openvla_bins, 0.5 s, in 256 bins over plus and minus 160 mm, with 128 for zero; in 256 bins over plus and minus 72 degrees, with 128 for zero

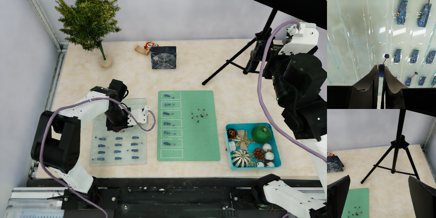R 295 -153 689, 8 -81 58, 100 8 -2, 86. L -183 81 1013, 22 48 85, 4 86 -50, 9. Camera 959, -2 -49 -87

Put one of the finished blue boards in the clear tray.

128 128 128 128 128 128 255 128 129 129 128 128 128 12
